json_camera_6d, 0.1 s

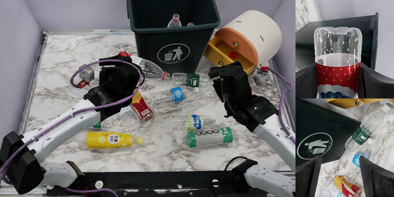R 244 -73 856, 17 -55 82, 50 76 40, 65. L -89 -126 851, -27 -67 69, 12 -73 -67, 53. Camera 974, 0 -48 -87
{"right": {"position": [0.244, -0.073, 0.856], "rotation": [0.846, -0.342, -0.410, 0.505, 0.762, 0.405], "gripper": 0.065}, "left": {"position": [-0.089, -0.126, 0.851], "rotation": [-0.954, 0.097, -0.283, 0.125, -0.732, -0.670], "gripper": 0.053}}

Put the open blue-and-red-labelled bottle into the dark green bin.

{"right": {"position": [0.185, -0.058, 0.815], "rotation": [0.988, -0.125, -0.095, 0.154, 0.677, 0.719], "gripper": 0.065}, "left": {"position": [-0.089, -0.126, 0.851], "rotation": [-0.954, 0.097, -0.284, 0.125, -0.731, -0.670], "gripper": 0.038}}
